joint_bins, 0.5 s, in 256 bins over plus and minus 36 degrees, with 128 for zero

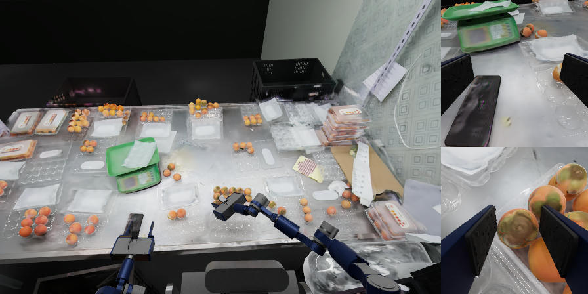R joints -47 91 32 -65 27 47 11, 543 50 50, 52 49 -70, 68 -73 0, 40. L joints -43 -88 108 -145 33 33 -20, 386 399 136, 93 0 -37, -1 -100 -4, 86. Camera -60 57 1200, 66 -2 -76, -2 -100 1

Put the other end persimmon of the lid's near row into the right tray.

134 125 129 115 131 141 133 103 128 128 128 128 128 128 128 255
